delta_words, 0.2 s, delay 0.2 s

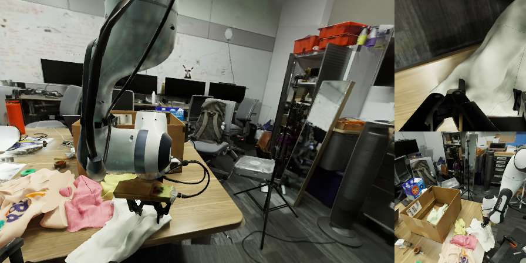R -113 419 417, 1 100 -2, -100 1 2, 47. Camera 450, 2 27 96, 100 -9 0

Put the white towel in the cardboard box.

R left 7 down 7 away 5 tipaway 1 cw 1 close 47
